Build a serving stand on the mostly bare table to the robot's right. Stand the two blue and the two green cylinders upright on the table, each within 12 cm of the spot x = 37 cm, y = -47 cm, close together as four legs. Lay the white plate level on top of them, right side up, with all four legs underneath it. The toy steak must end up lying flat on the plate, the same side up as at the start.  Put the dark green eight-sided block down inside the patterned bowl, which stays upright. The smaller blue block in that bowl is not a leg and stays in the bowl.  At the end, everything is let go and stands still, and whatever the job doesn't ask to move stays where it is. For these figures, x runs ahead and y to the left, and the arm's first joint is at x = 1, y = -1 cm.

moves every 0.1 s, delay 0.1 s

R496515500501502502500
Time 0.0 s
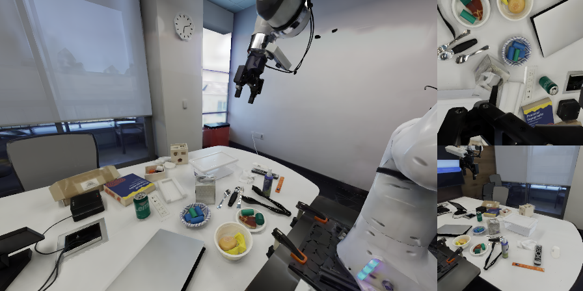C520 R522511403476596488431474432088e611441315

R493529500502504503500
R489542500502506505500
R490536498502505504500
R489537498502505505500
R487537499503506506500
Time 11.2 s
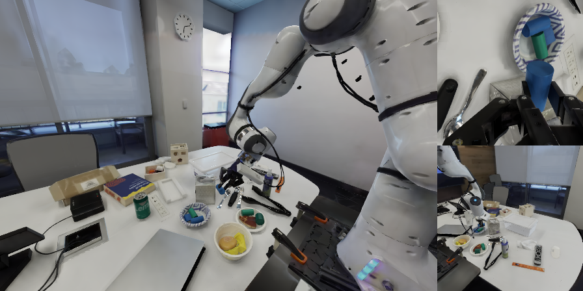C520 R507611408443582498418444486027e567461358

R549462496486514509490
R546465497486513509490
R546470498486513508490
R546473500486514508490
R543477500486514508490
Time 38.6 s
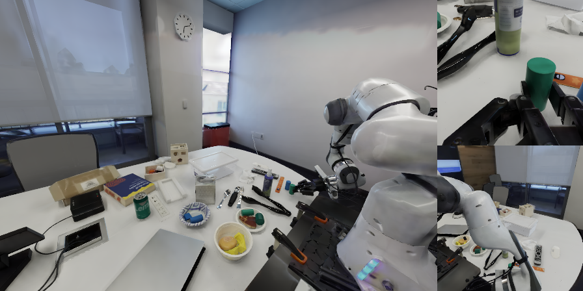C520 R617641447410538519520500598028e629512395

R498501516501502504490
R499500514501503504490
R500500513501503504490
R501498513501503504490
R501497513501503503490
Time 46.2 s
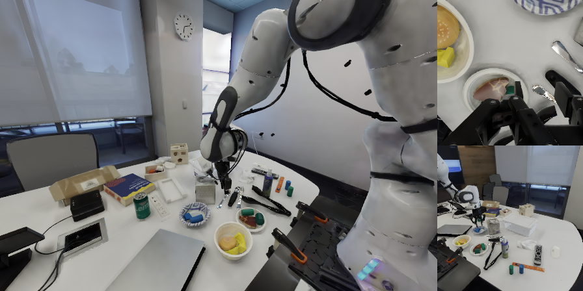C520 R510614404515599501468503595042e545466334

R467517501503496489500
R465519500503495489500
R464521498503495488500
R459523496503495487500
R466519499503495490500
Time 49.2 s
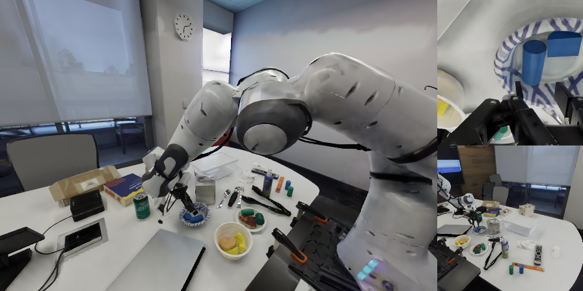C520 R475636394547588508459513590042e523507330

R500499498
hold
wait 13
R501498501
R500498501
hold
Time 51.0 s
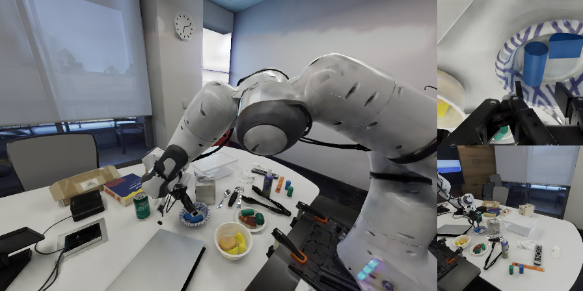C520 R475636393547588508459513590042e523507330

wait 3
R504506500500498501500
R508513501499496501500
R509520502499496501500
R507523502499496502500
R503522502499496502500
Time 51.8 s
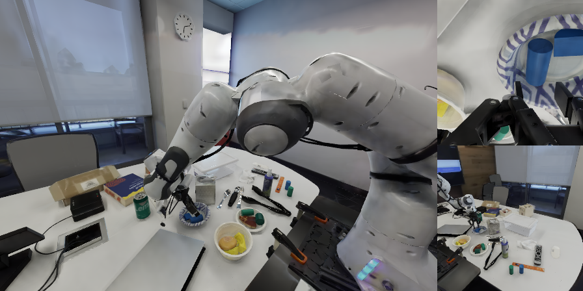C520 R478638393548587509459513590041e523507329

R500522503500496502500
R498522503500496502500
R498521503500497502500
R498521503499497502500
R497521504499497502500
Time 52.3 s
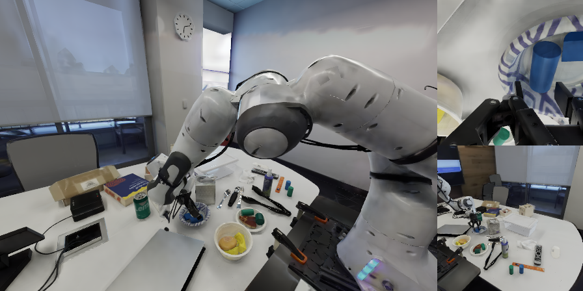C520 R480642393548587509458513590041e523509329

R496520504499497502500
R496519504499497503500
R495517504499497503500
R494515504499498503500
R494513503499498503500
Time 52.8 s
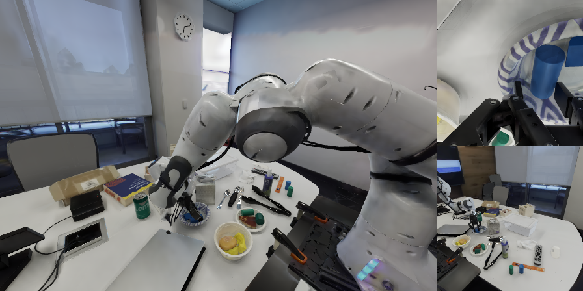C520 R481644393548587510457513590041e523510329

R494512503499498503500
R494512503499498502500
R494512503499498502500
R495511503498498502460
R495509503498499502460
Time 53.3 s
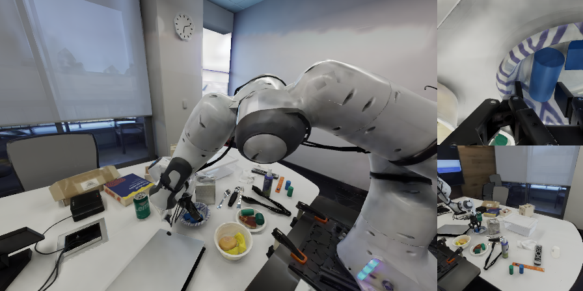C520 R481646393547588511456512589040e523511329

R496506502499500501462
R496503501499500501471
R496503500499500501472
R497503500499500501472
R498503499
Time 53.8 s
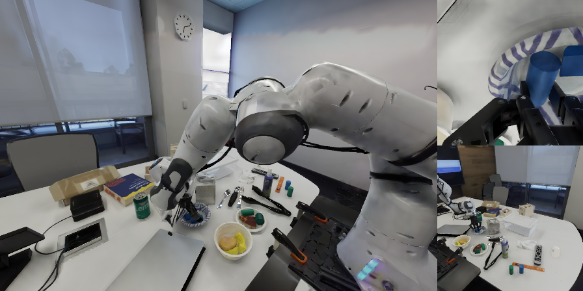C520 R480647394546588511455513589029e523512330

R498503499
R499502499
R499502499
R499502499
R499502499
R499502498
R499502498
R499502498
R499502498
R499502498
R499502498
R500479499
R501455500
R517442505500502504490
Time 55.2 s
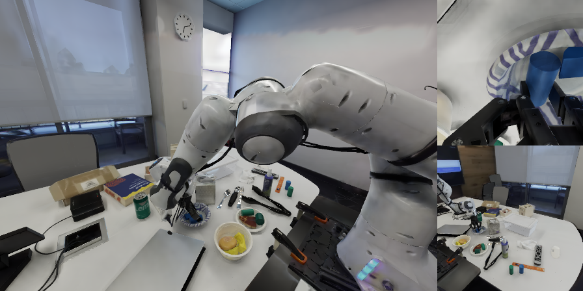C520 R479646394545589510455513588029e523510330

R537433509499504508490
R554440508499505510490
R564452503498506510490
R567463497497506510490
R554473490497504508490
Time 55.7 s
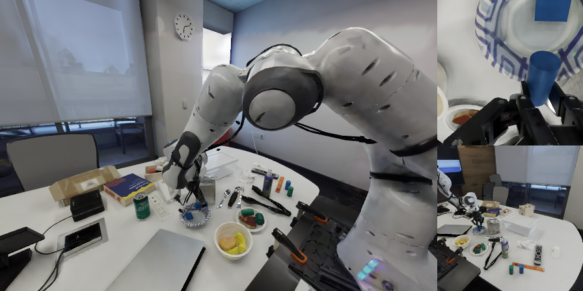C520 R487632403535593510458507590029e527494331

R552475490497504509490
R551475493498504510490
R554474496498505511490
R546475494497504508490
R547474494497504509490
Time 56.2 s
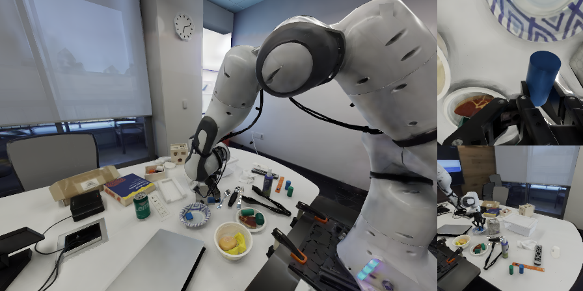C520 R502628406525597508461502592029e534481333

R547474494497504511490
R551474495497505512490
R543478491496504510490
R543477490496504510490
R542477490496503511490
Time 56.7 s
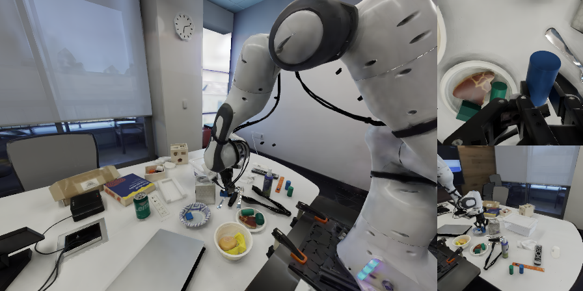C520 R517623412514599506467499594029e542472339

R546477491497503512490
R539479489497503510490
R541478490497503510490
R541478490497503511490
R545477491498503512490
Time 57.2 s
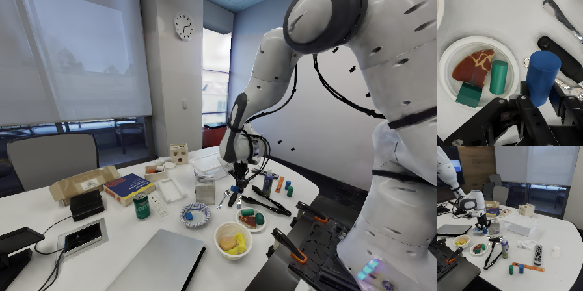C520 R531619415503600505471496596029e553464347

R537480490498502509490
R539479491498502509490
R539479491498502509490
R543479491498502511490
R536481490499502508490
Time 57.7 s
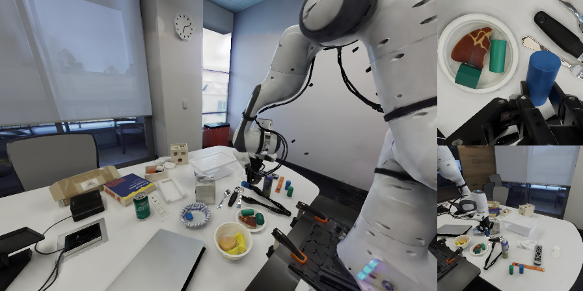C520 R546615419490599503477495597028e567458355

R538481491499502508490
R538480491499502509490
R541481490498502510490
R533483488498501508490
R533483488497501509490
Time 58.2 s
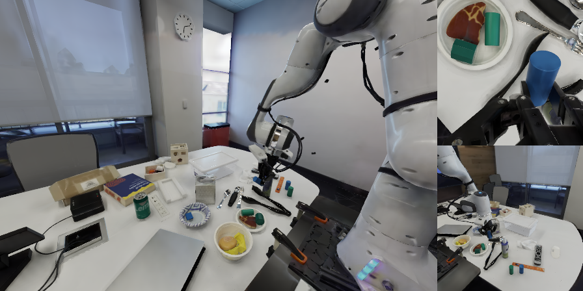C520 R560612423482598505482492598028e577455358

R532482488497501511490
R536482488497502512490
R528484487497501510490
R530485489497502511490
R530486491497502512490
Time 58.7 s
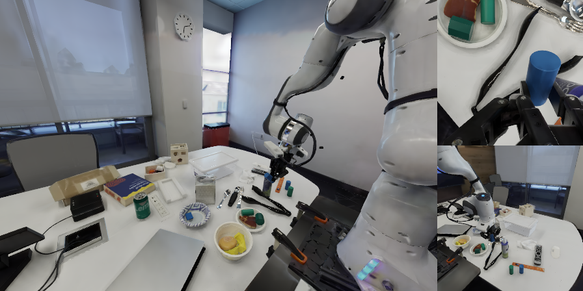C520 R576608427473596505486491599028e588453359

R534487494497502513490
R526489494498502511490
R527491498498503512490
R526495501498503513490
R530498505498503515490
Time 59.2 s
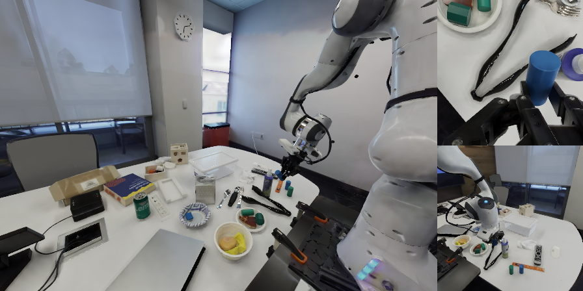C520 R588606429463593506491490599028e594453361

R524500502498502512490
R526506505497503513490
R525511508497503514490
R527514512497504515490
R521513508497503512490
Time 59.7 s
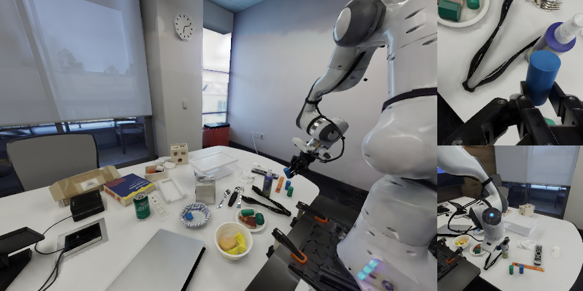C520 R601606435450586508497489599028e601456366

R522516510497503513490
R520518513496503514490
R522520517497504516490
R518517513497503513490
R519519514497503513490
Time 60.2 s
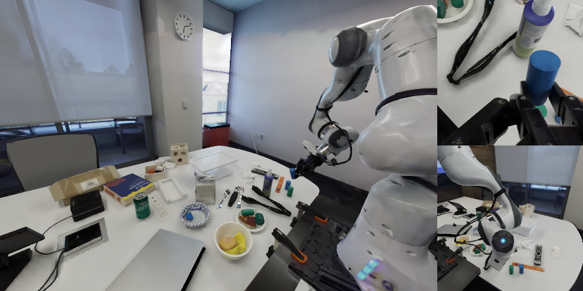C520 R612612442438578511505490599028e609466377

R518520516497504514490
R520522520497504516490
R514518514497503513490
R516520515497503514490
R517520518496503515490
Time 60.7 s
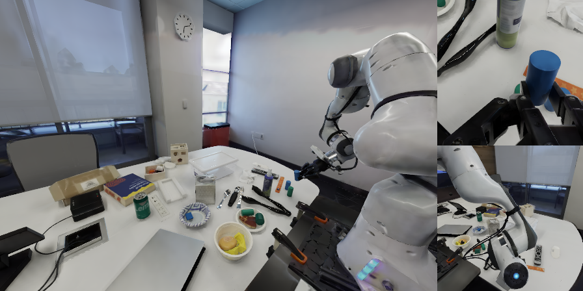C520 R622620449428568515512491599028e619480386

R519520522496504517490
R515516517496503514490
R515520518495504514490
R515522519494504515490
R515523522494504516490
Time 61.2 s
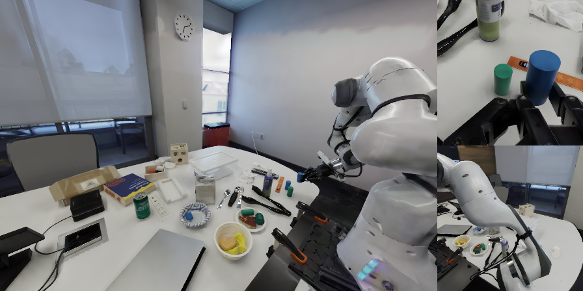C520 R631627457420557519518492598028e630496390

R507530518494503513490
R498533512494502510490
R489532507494500507490
R486521504494499505490
R486515502494499504490
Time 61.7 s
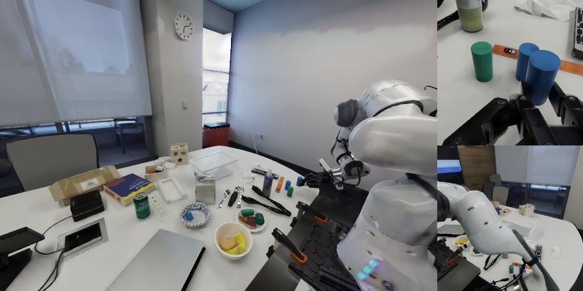C520 R635640463415548523523495597028e638514391

R489510501495499503490
R491508499495499503490
R493508497494499503490
R493508496494499503490
R494506496494500503490
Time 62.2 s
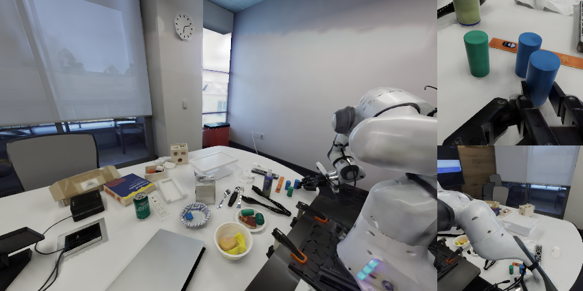C520 R633645464415547522522495597028e638521392

R494504496494500502490
R495503496494500502490
R495503496494500502490
R495504496494500502490
R495502496495500502490
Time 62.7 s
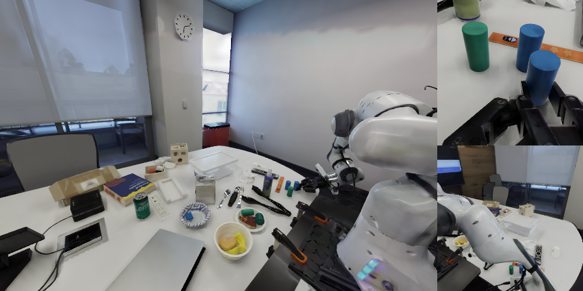C520 R633648464414547522522495597028e638524392

R494501496495500502490
R494501495494499502490
R494502494494499502490
R494502494494499502490
R494502493494499502490
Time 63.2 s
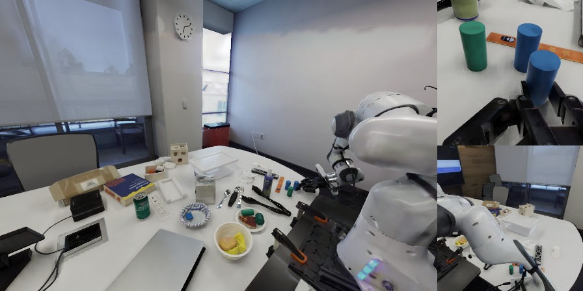C520 R633648465414546523523495597028e639525392

R495501493495499501490
R496501493496498500490
R497501494497498500490
R497501495498498499490
R498501496
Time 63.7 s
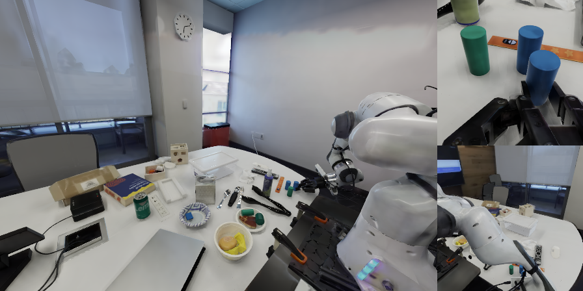C520 R631648464413545521523499597028e639525392

R499501497
R500501497
R501501498
R501501498
R501501498
R501501499500500500514
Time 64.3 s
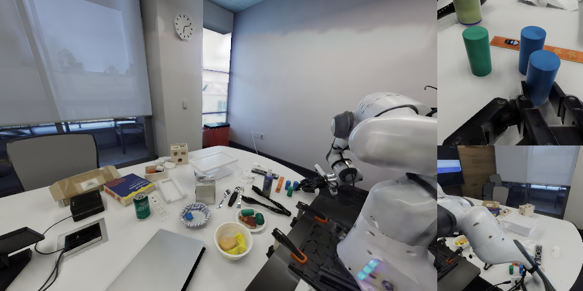C520 R631648464413545520522500597028e638525392

R500500500500501500514
R511479495500500499514
R521457491500500498508
R523439476500499491500
R519425462500498486500
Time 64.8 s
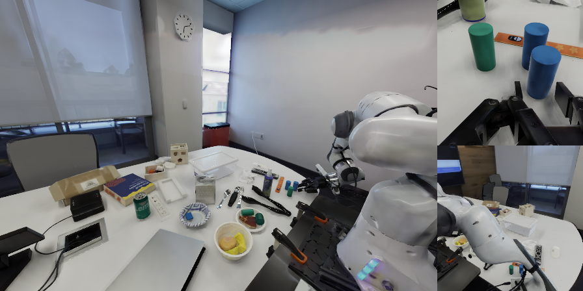C520 R634647462414548518521500598043e638522392

R508436467501499488500
R496439459502498484500
R490444450502497480500
R480453445502496477500
R471456446502495477500
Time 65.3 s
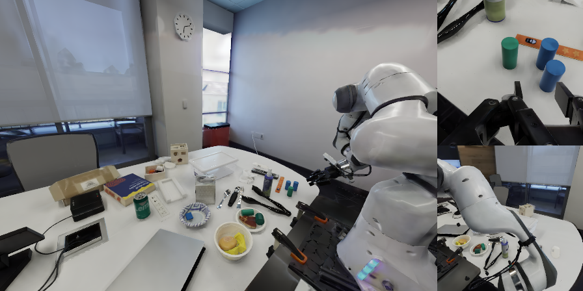C520 R641628451424564513517500599043e630496390

R467463454502496481500
R460471457502496482500
R458478460503496482500
R460483462503495483500
R457486466502495483500
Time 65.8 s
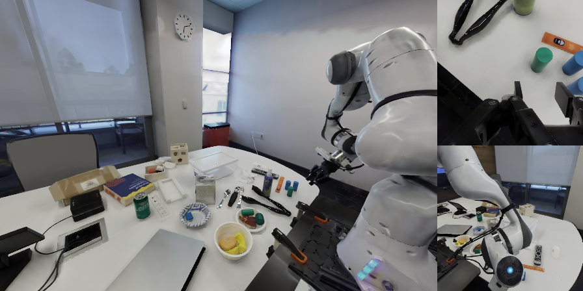C520 R631620438443582508511498599043e613474383

R455489469502496483500
R453491471502496483500
R463491477502499488500
R461493479502499488500
R462494480502500487500
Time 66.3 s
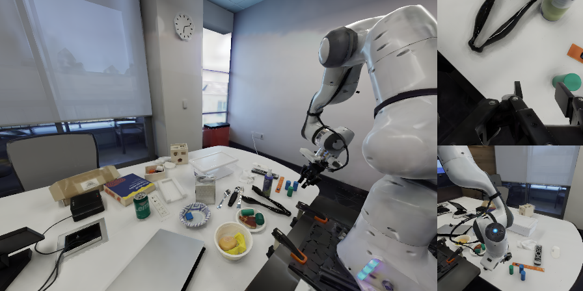C520 R616620430461592503502497600043e599464376

R458496479502499486500
R463495481502500489500
R461496479502499488500
R462496479502499487500
R459497478501499485500
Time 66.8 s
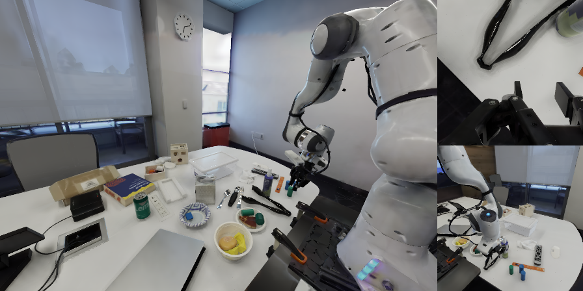C520 R602622426476597502498497600043e588462371

R466496480501499488500
R465497479501498488500
R466498479501498487500
R464500478500498485500
R471500480500498487500
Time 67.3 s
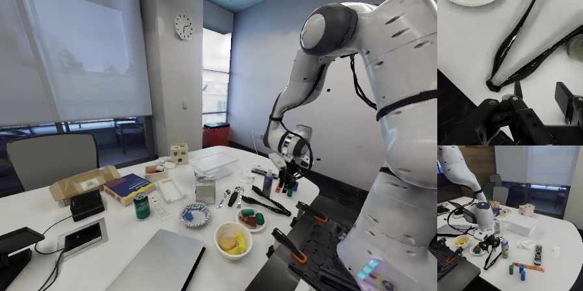C520 R586622422492600502495498600043e575462366

R471503481500498486500
R473505481500498486500
R471506482500497484500
R477506484500498487500
R474508483500498487500
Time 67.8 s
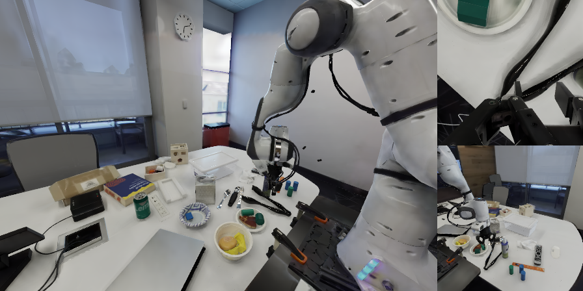C520 R570623416510599502490499600043e557465354

R472509484499498487500
R467510486498498486500
R473509490498498488500
R472510491499498488500
R472511491499498487500
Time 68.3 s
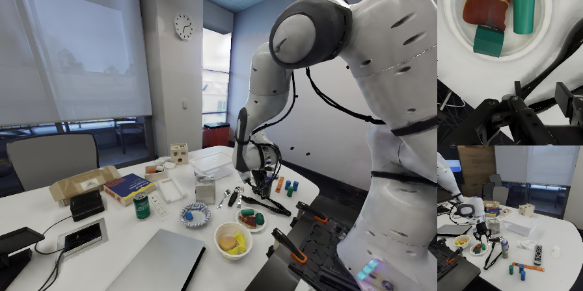C520 R557625411523597502487501599043e543471341

R472511491498499487500
R474510492498499488500
R480513493499499490500
R487515494499499492500
R493515495498500493500
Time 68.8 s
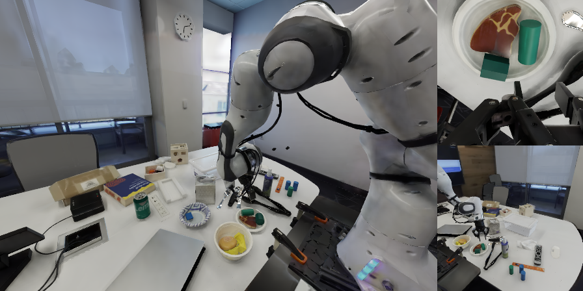C520 R545628408536593503485502599043e534480330

R496514495498500494500
R496512495497500495500
R496511494497500496500
R496510493497500497500
R496510492497500497500
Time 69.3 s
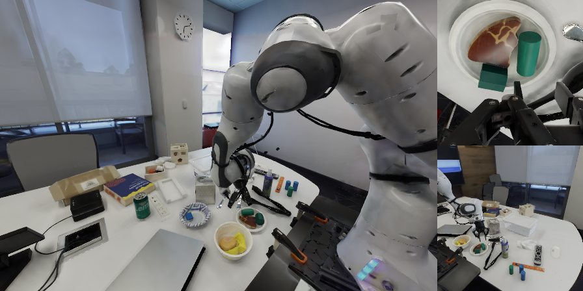C520 R541632408542591504484503599043e530487328

R496510491497501497500
R497509490497501498500
R499508491497501498500
R501506491497501499500
R502504491497501499500
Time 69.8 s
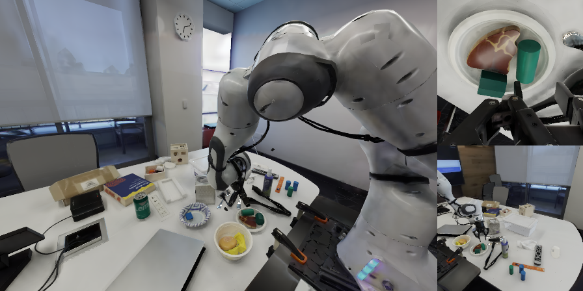C520 R539634408544590504483503599043e528490327

R503503491497501500500
R503503491497501500500
R502503492
R502502494
R501501496
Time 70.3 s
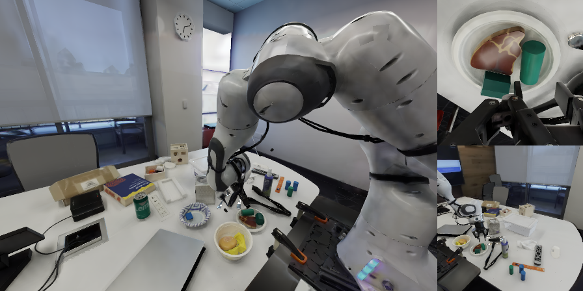C520 R540635406545589503484505599043e528490326

R501500498
hold
hold
hold
hold
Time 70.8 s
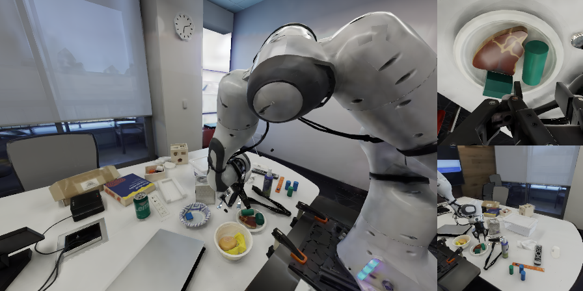C520 R540635406545589502484506599043e528490327

R499499499
R498499499
R498499499
R501509499
R503517500
R505522501
R504521505501500502500
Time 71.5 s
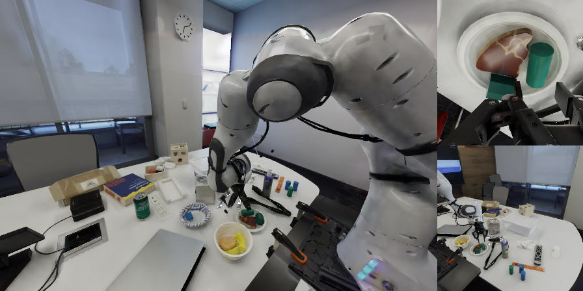C520 R540637404545589500485507599043e528490328

R504521508
R504521509
R504520509
R503520509502497499500
R502520510502497499500
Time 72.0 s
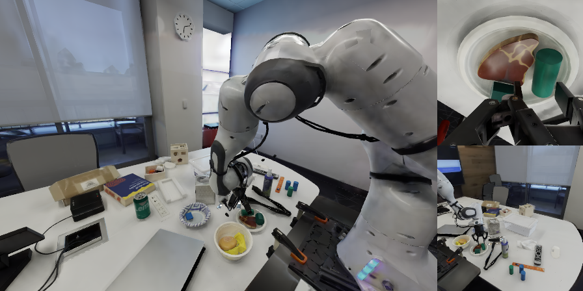C520 R542641403543590499487508599043e528492331

R501518511502497499500
R501517511502497500500
R502516511502497500500
R502515510502498500500
R502514509502498500500
